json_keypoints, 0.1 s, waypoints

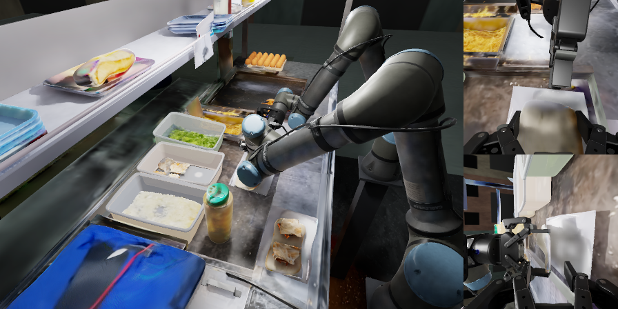R 487 -218 64, 11 93 -34, 1 -34 -94, 54. L 499 -172 41, 2 -61 -79, -100 -3 0, 80. Camera 321 747 740, 25 -76 -60, -95 -31 0
{"right": {"points": [473.6, -330.1, 105.0, 486.2, -205.3, 99.1, 486.9, -230.8, 29.2]}, "left": {"points": [496.3, -98.5, 135.8, 448.9, -173.9, 41.0, 549.2, -170.6, 41.4]}}

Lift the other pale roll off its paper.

{"right": {"points": [473.3, -330.4, 105.2, 486.0, -205.9, 98.5, 486.8, -230.9, 30.2]}, "left": {"points": [496.5, -97.7, 137.9, 449.2, -173.5, 43.4, 549.3, -170.2, 43.8]}}
